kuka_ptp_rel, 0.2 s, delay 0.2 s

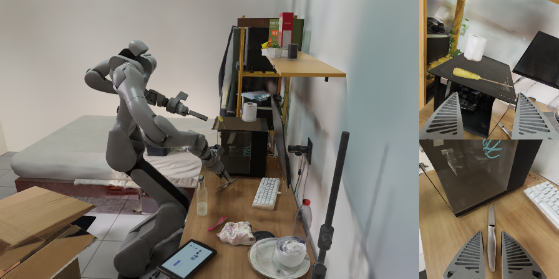R joints -22 -50 -92 -115 62 -30 -16, 427 49 57, 35 54 -76, 84 -54 0, 41. L joints 158 -18 -7 -165 -19 13 -16, 300 261 327, 93 1 -37, 14 -93 33, 119. Camera 522 -1544 862, -10 93 -34, 99 11 0

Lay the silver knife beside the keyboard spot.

R: PTP_REL {A1 -0.26, A2 0.73, A3 -0.13, A4 1.10, A5 -0.37, A6 0.38, A7 0.23}
R: GRIP(41.5)
